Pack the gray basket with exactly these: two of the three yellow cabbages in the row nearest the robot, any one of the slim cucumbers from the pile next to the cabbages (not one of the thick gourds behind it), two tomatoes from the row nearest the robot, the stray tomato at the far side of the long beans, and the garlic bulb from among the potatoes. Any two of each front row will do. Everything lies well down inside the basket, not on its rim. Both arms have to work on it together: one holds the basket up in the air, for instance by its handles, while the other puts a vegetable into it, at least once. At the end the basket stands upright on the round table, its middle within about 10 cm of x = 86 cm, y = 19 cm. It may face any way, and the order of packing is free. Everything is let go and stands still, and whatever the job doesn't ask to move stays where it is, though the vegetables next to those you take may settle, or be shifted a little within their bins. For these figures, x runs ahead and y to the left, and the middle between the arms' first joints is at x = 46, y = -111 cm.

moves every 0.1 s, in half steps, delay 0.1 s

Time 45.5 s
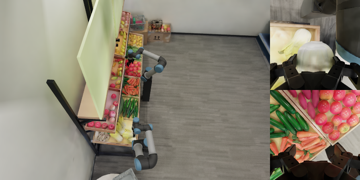C556 R500999726500600501571499571085 L510999448491596475503475403069

L471392369519460487490
L469384359521456488490
L477408390518466491490
L477404385518464491490
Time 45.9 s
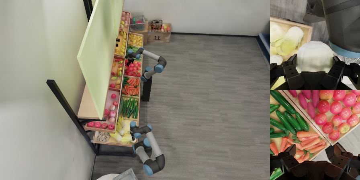C556 R500999726500600501571499571085 L506999433499598482517482403069

L476402382518464491490
L480422407514472493490
L485442433510480494490
L490466460506488496490
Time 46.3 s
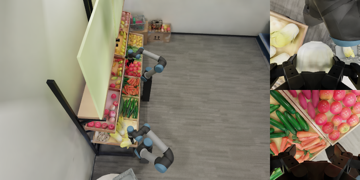C556 R500999726500600501571499571085 L504999420505599489530488405069

L494482480503494499490
L495490491
L497494496
L498496499
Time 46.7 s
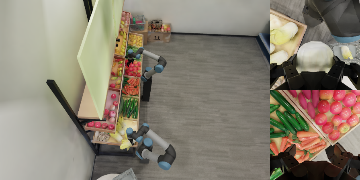C556 R500999726500600501571499571085 L503999416506599491534489406069

hold
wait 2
L496504500
L484510497
L465518490503498499490
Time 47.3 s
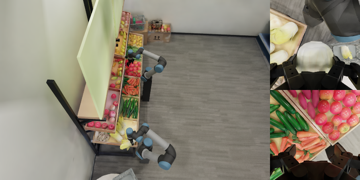C556 R500999726500600501571499571085 L503999416506599491534489406069

L442532477
L420548458
L403564434504496500490
L391582402504496500490
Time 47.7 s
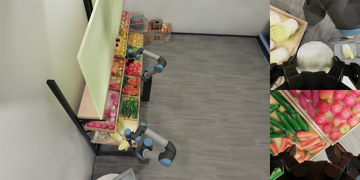C556 R500999726500600501571499571085 L497999414507599492534490407069

L389600366506494501490
L395618329506494501490
L414634294506494501490
L443608330504496500490
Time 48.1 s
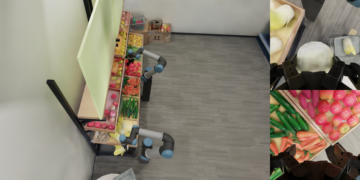C556 R500999726500600501571499571085 L483999400506600494536492407069

L469618308502496501490
L496624293502494501490
L524638270502494501490
L530612315
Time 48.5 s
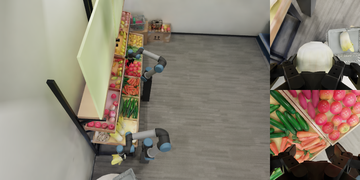C556 R500999726500600501571499571085 L477999377506600496538494408069

L555616314
L576616319502496501490
L592618322
L602612336
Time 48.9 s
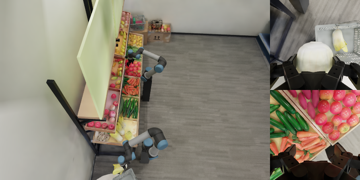C556 R500999726500600501571499571085 L482999353506600497540495409069

L598598363499496502490
L580574401
L556550438
L536530466
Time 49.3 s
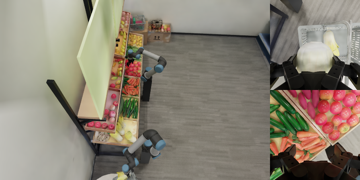C556 R500999726500600501571499571085 L493999336505600497541495409068

L521516483
L512510493
L508506497
L504504500
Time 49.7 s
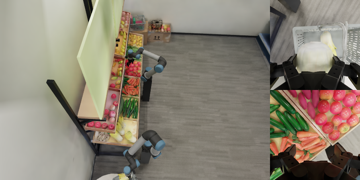C556 R500999726500600501571499571085 L496999332505600497542495409068

hold
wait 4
L496506500502500501490
L486532493506500501490
L475572488510498502490
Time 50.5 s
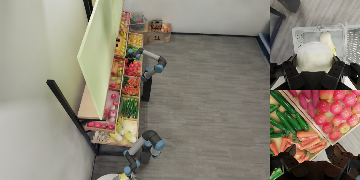C556 R500999726500600501571499571085 L496999332505600497542495409068

L464622478516496503490
L456670475522494506490
L458712476527492508490
L466744482529490509490
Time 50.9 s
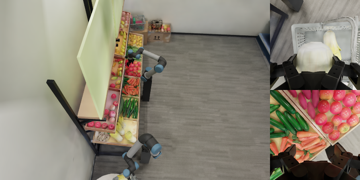C556 R500999726500600501571499571085 L493999331504600503543501410068

L482762491530488512490
L493704497523492508490
L504700506522492510490
L513686515520492509490
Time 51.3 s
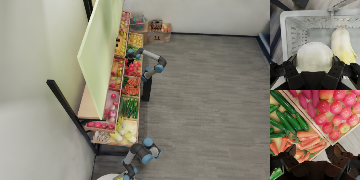C556 R500999726500600501571499571085 L490999329500599515547513412068

L517672519518492509490
L517640519514494507490
L513596515511496505490
L507556508507498503490
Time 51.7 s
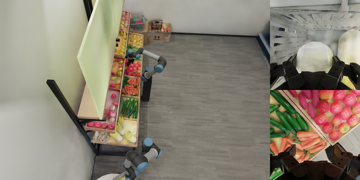C556 R500999726500600501571499571085 L491999331497597522549521415068

L503530504
L500514500
L499506497
L499504497
